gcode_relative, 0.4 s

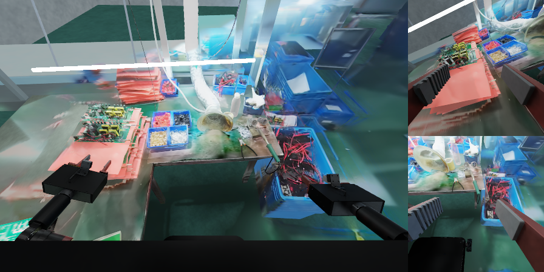R 361 -393 271, 79 2 -61, 1 -100 -2, 70. L 438 401 268, 93 -1 -37, -13 -94 -30, 70. Base. Camera 109 -3 817, 64 0 -77, 0 -100 0

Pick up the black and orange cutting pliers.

M100 (base) 18.3 -8.9 0.9
